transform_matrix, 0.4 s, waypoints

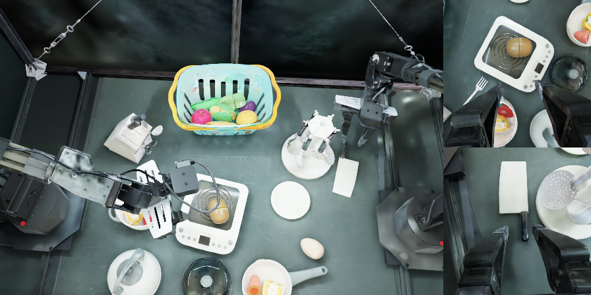R 216 -316 56, -58 14 -80, 22 97 2, 32. L -11 109 165, 17 -47 -87, -94 -34 0, 45. Camera -258 11 1020, 41 2 -91, 5 -100 0
right matrix: -0.787 0.222 -0.576 0.216 0.169 0.975 0.145 -0.316 0.594 0.017 -0.805 0.056; gripper: 0.032
left matrix: 0.293 -0.941 0.167 -0.011 -0.817 -0.337 -0.467 0.109 0.496 0.000 -0.868 0.165; gripper: 0.045

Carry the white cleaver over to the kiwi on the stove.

right matrix: -0.783 0.240 -0.574 0.218 0.184 0.971 0.155 -0.307 0.594 0.016 -0.804 0.018; gripper: 0.031
